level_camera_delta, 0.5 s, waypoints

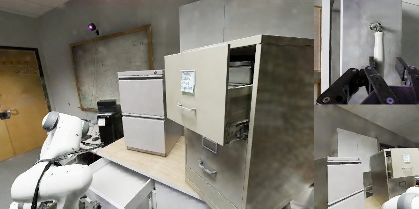R -500 780 795, 77 36 53, -21 92 -32, 40. Camera 690, -1 23 97, 100 5 0

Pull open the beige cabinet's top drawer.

R495454498502504492499
